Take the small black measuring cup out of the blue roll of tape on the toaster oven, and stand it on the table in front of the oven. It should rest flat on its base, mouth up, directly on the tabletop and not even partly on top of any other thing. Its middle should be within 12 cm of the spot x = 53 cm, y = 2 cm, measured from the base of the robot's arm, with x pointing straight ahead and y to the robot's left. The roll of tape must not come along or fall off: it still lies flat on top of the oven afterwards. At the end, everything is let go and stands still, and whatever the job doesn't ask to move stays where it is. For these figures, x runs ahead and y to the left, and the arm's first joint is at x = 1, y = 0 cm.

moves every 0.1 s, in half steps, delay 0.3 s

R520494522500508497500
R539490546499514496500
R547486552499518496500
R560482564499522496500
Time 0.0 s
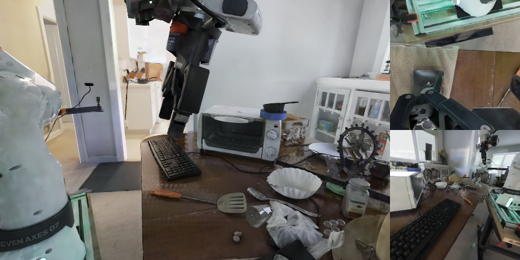C517 R487525331471596498472494596089e391441316

R569480570500526494500
R575480577499528493500
R562482563500524494500
R563482564499524496500
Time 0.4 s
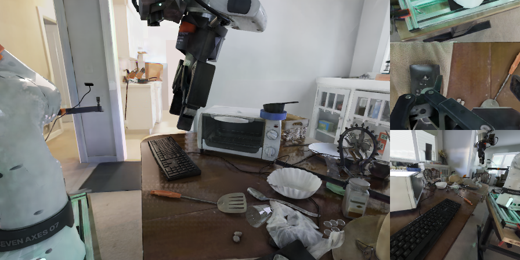C517 R493524338474596500480495598089e394439318

R567482569500528494500
R574480576499532493500
R562482563500526494500
R562484565500526494500
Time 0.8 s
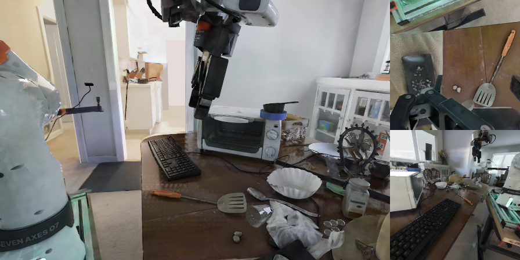C517 R501522347477597502491496600089e401437320

R567482569499528493500
R573480577500532492500
R560484564500526494500
R563484567500528494500
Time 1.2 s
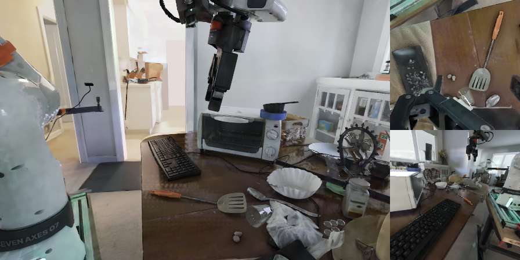C517 R509520356480598504503497600089e407435323

R566484570502530493500
R574482579500534492500
R559484565500528494500
R562486568500528494500
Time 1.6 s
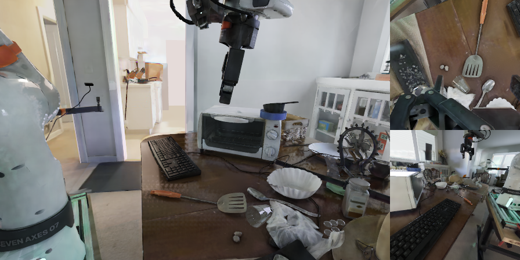C517 R517518365485599506516497599089e413434326

R567486571502530493500
R574484579502534493500
R560486567502528493500
R562486568502528493500
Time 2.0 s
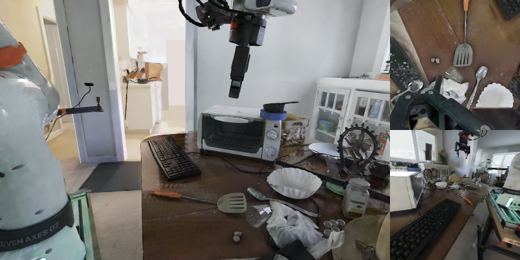C517 R525517374489599507529497596089e420433329

R566486573502530493500
R571484579502534493500
R560488567502528493500
R563490567502528493500
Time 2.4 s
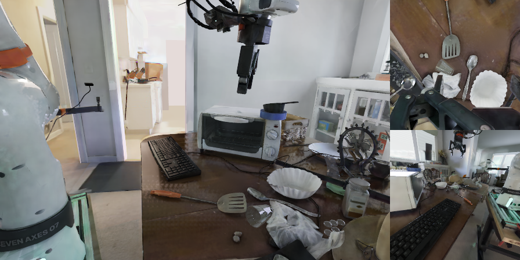C517 R533515383494600508542495591089e426433333

R567490569500530492500
R576486575500534492500
R563488561499526493500
R566490561496528493500
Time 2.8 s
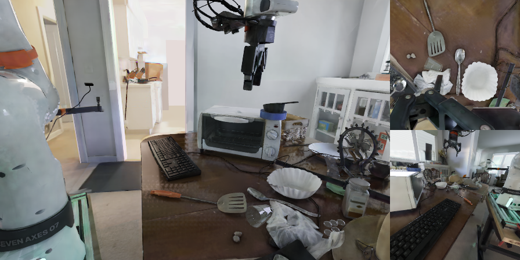C517 R541514392499600509554493584089e433434336

R572492565496530493500
R577490573496532490500
R566492561498526491500
R569494564498526491500
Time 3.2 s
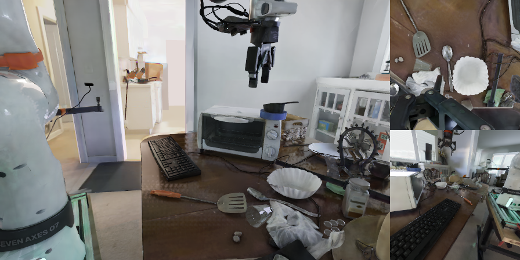C517 R549513401503600509565491576089e440435339

R572494567498528491500
R578494575499532490500
R566494564500526492500
R569498564500526492500
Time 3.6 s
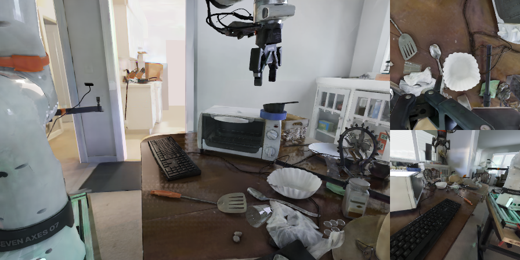C517 R557512410508599507573490567089e448438344

R573498566499528493500
R578496575499530490500
R566498564499524493500
R566502564497524494500
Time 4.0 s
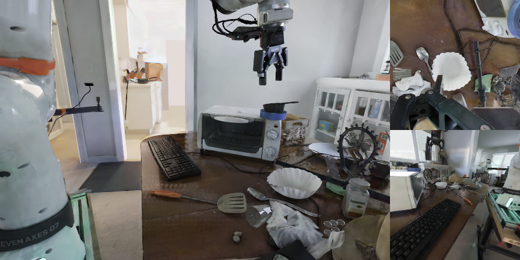C517 R565512419512599506581487557089e456442349

R565504560497526494500
R564502558496526496500
R558504553496524496500
R545500538497518497500
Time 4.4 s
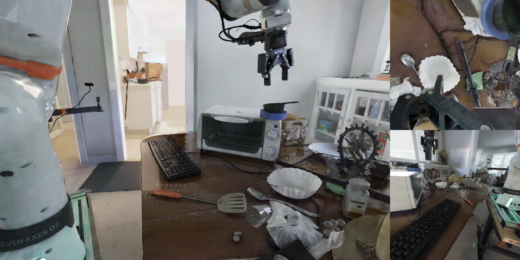C517 R573513429517598505586483548089e463448355

R540500529497514497500
R534500523496514498500
R529498520496512498500
R526500520496512498500
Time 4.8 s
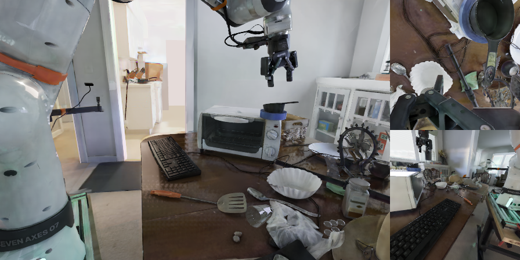C517 R580515436519598503590481540089e470455361

R523500517496510498500
R522500515496510498500
R521498514496510498500
R519498512497510497500
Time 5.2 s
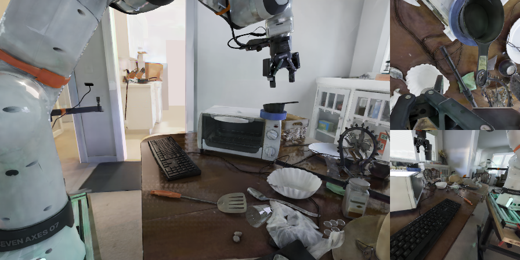C517 R583515439519598502591481537089e473459364

R517498509497508497500
R512498505496506498500
R508496500496506498500
R506494497496506498500
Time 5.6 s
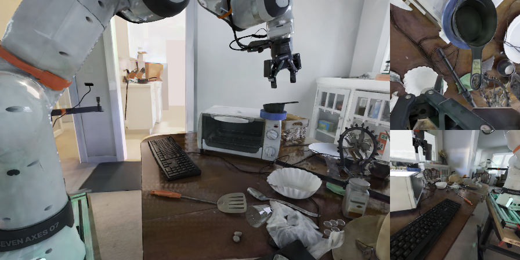C517 R585516441520598502592480534089e475462366

R504494496497506500500
R502494496
R502494496
R500496497
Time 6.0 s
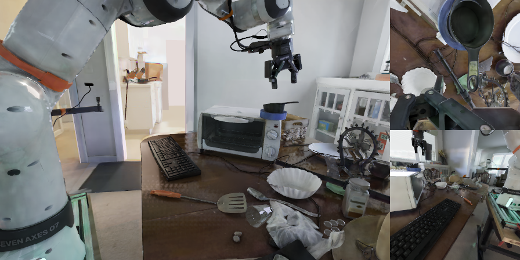C517 R586516442520598502592480534089e476464367

hold
hold
hold
hold
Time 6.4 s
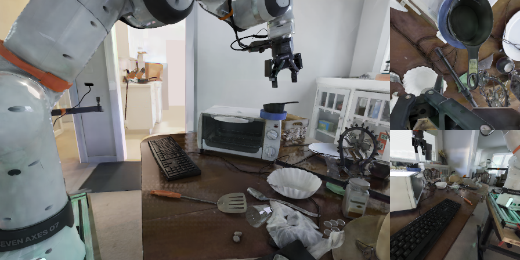C517 R586516441520598500593481532089e477465368

hold
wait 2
R510528505499496499487
R517550509499494499487
R519556512500492497489
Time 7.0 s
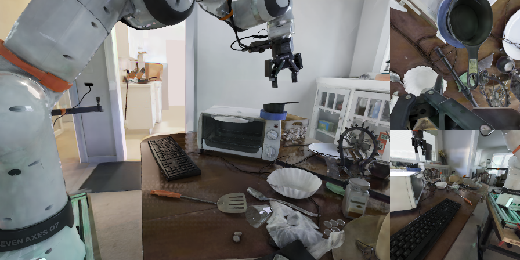C517 R586516441520598500593481532088e477466368

R522560512500492494486
R521556511500490494487
R517548507500490494490
R514540504502490496500
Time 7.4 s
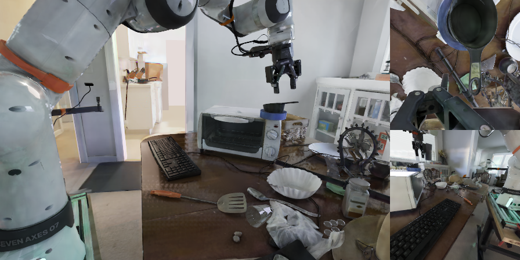C517 R587522442520598499593481533073e478467369

R511530503502492496500
R510524502502492496495
R510522502502492496495
R508522500502492496500
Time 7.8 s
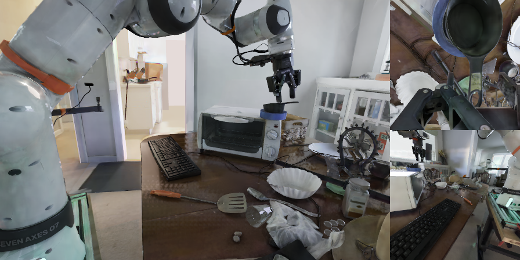C517 R589529443521598498592481534063e479469370

R508522500503492497500
R508522500503494497500
R507520502503494497500
R507514502503494497500
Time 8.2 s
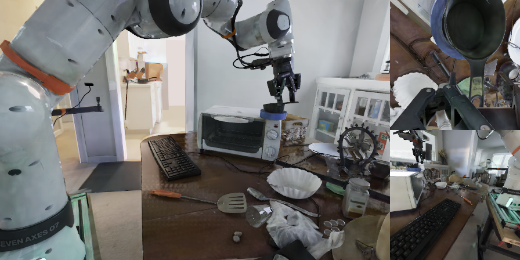C517 R590532443521598498592481534058e480470370

R504510502503494497500
R504506502503494497500
R504504502503494497500
R504504502503494497500
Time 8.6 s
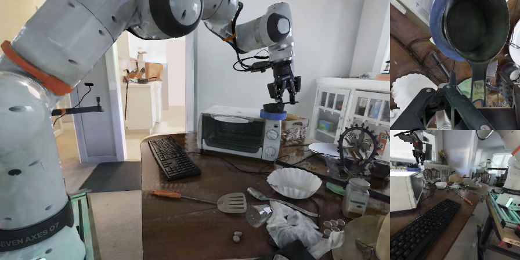C517 R590534443521598498592481534058e480470370

R504504502503494497500
R503504500503494497500
hold
R496498496
R493494495
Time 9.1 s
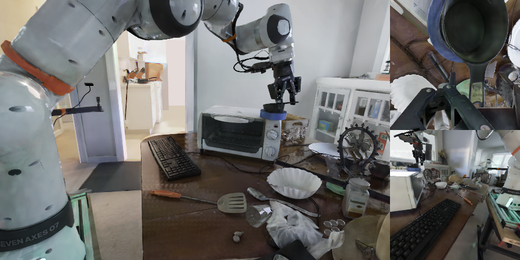C517 R591535443523597500591479536058e480470370

R492492497
R493494498
R496498501
hold
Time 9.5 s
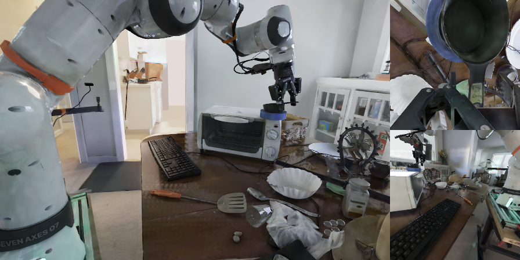C517 R591535443523597500590478537058e480469369

R500504503
R501504504
R501502504
R501500504
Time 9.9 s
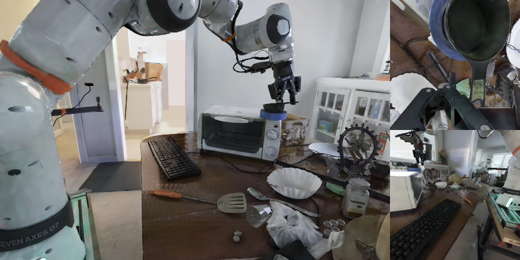C517 R591534442523597500590479537058e479468369

R501500504
hold
hold
hold
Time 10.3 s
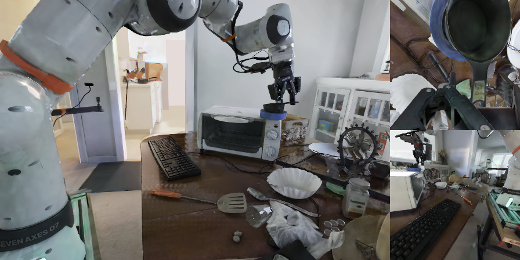C517 R590534443523597500591479537058e479468369

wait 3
R504500502500500500460
R503500503500500500460
R503500503500500500460
R501502501500500500460
R501502501499500501464
R503502500499500501473
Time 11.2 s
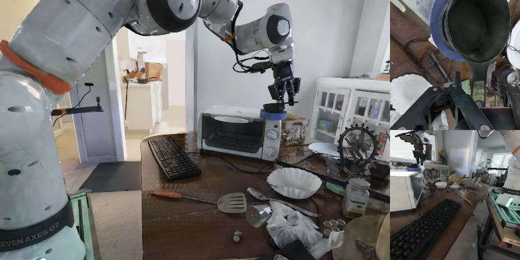C517 R591534443523597501590479537037e479468369

R500504500499500501474
R499504499499500501474
R497502497499500501474
R497502497
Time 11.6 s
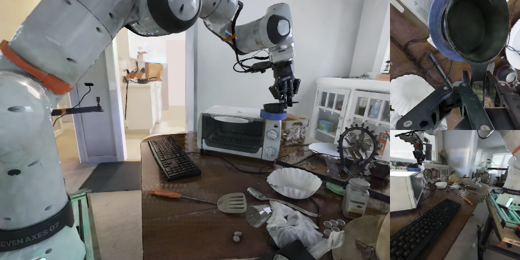C517 R591534443523597501590478537026e479469369

R497502497
R497502497
R497502497
R497492500
R497482503
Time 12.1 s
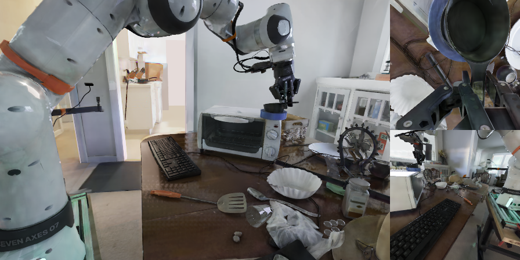C517 R591534443523597501590478537026e480469369

R494464505
R495448510
R492434510
R490428507
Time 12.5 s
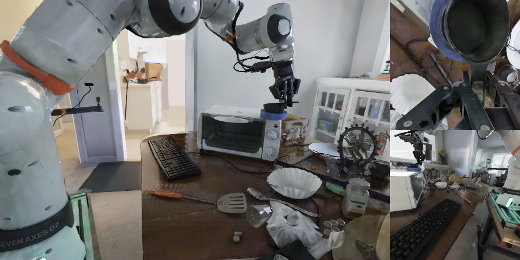C517 R591533443522598500591480537026e480469369

R493446504
R494464503
R494478500
R494484500
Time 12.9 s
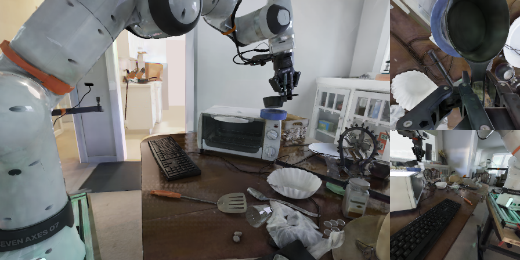C517 R590525444522598500591480537026e479469370

R496486498
R496488498
R497492497
R496496496
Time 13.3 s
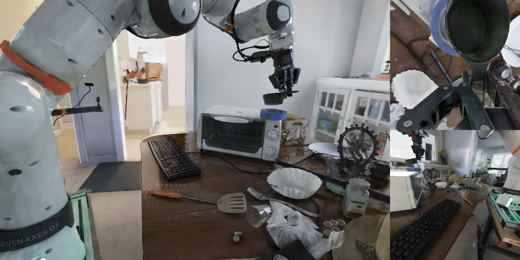C517 R590524444522597500590479537026e479469370

R499500496
R499502496
R497504497
R497504497
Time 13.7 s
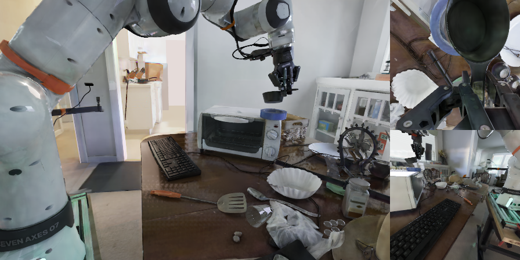C517 R589522444523597501590479537026e479469370

hold
hold
hold
hold
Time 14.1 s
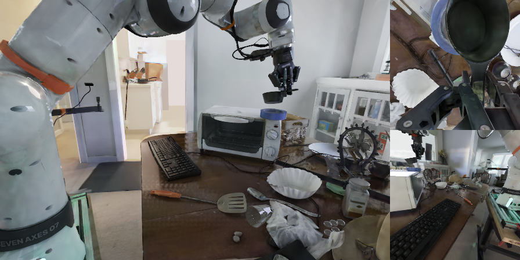C517 R589523444522597500591479537026e479468370

hold
hold
R503500503
R503500503
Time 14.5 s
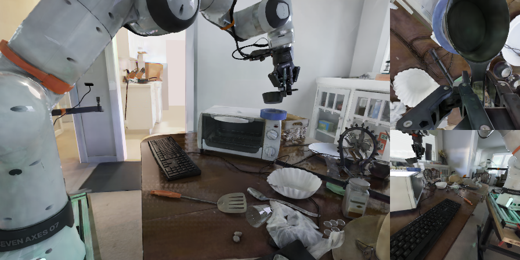C517 R589523443522598500591479537026e478467369

R479500486
R458498468504502499490
R434498451504504499490
R415496436506506500490
R409498432507506499490
R403502429508506500490
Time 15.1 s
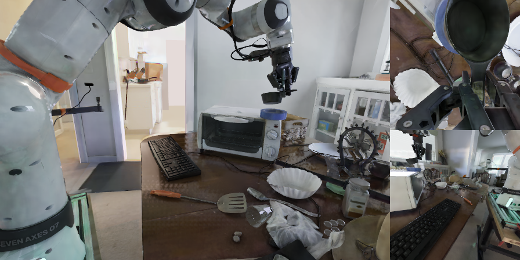C517 R586523442523597501590478537026e474462366

R400508428508506500490
R402512430510506499490
R426508451506506497490
R427512452507506496490
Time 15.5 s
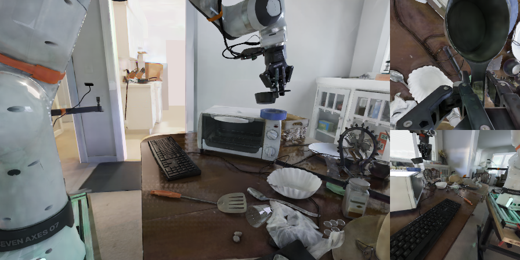C517 R574523431522597504591478535026e463448357

R427514455509506498490
R422518452510506496490
R442510463507504496490
R442514463507504496490
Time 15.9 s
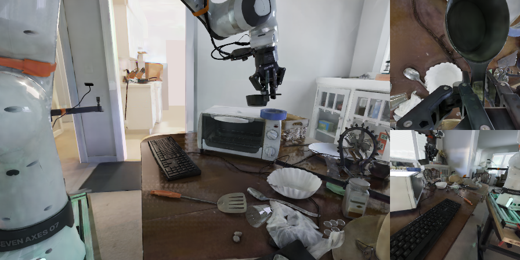C517 R564525424522597506592477533026e453441350

R441520464509506495490
R435530461510506496490
R452520473509504495490
R455528474509504495490
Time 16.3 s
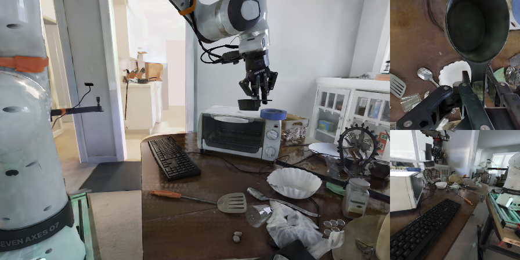C517 R555529418522597509592476530026e445437345

R456536475509504495490
R453548472509504495490
R460562477509504495490
R467568481509502495490
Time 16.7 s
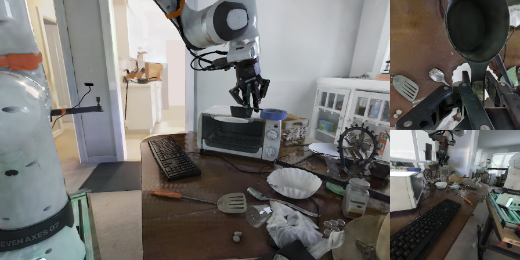C517 R547535412523597512593475527026e438435340

R472574487512502495490
R486548496509500495490
R493550501507500496490
R500556506506500495490
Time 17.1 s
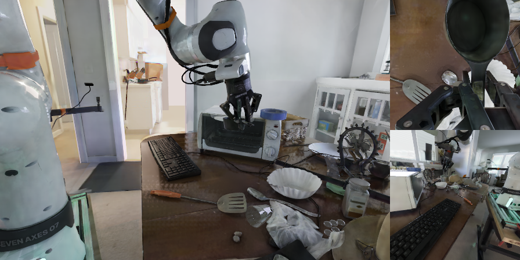C517 R540547407524596516594473523026e436434338

R501572507509498495490
R508558512506498495490
R509566513504498496490
R509570516504498496490
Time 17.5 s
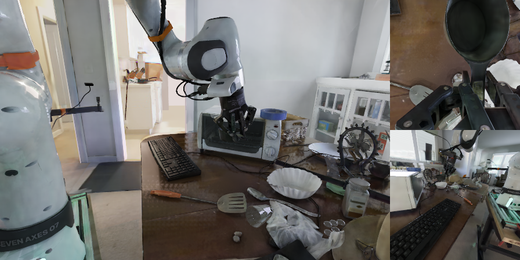C517 R536557404525595519594472519026e437434339

R509582516507498496490
R510562520506496497490
R510568523504496496490
R511570527504496496490
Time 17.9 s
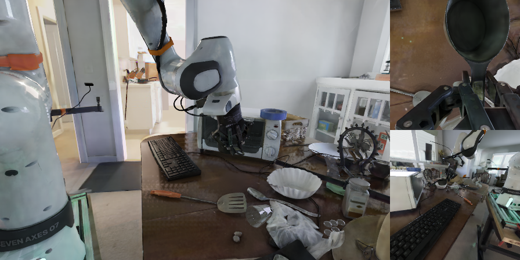C517 R534567401526594521594470516026e442436342

R511576527507496496490
R513564526506494497490
R516558526503494497490
R518548529503494497490
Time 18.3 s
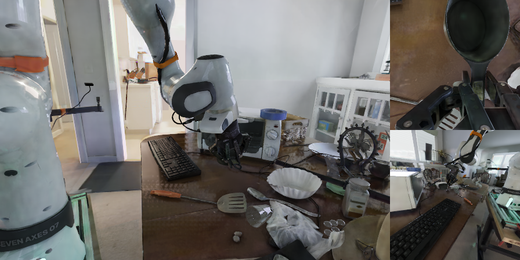C517 R533578400527594523594470514026e448438346

R521542535503494497490
R519536539504494499490
R521532541504496499490
R523520541506496497490
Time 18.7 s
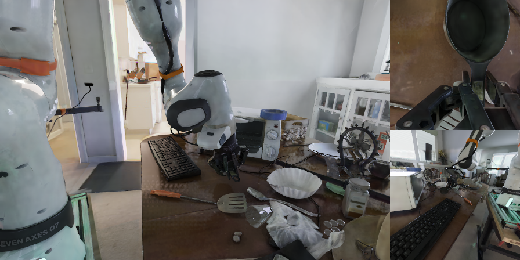C517 R532586399527594522594469515026e455441349

R525518542506496497490
R525518542506494497490
R523520541504494499490
R523520541506494500490
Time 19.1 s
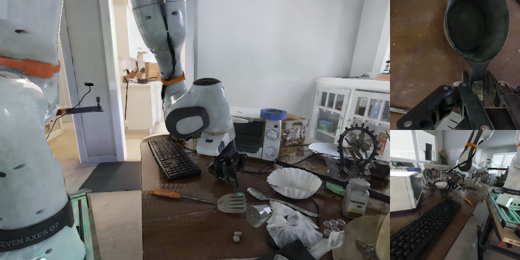C517 R532590398527594522594469515026e459443350

R523518544507496499490
R525512542506496497490
R525508542506496497490
R522506542504494499490
